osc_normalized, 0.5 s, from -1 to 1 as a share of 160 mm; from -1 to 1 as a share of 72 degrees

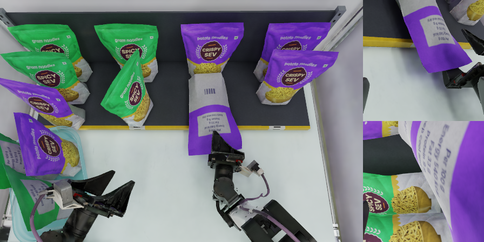R 385 -121 100, 99 -12 -11, -11 -1 -99, 86. L 237 156 247, 90 -43 -2, -34 -75 57, 86. Camera 181 -22 902, 32 2 -95, 2 -100 -1

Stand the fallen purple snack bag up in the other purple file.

[0.020, 0.005, 0.010, 0.007, -0.009, -0.004, 0.85, 0.000, 0.000, 0.000, 0.000, 0.000, 0.000, -1.00]
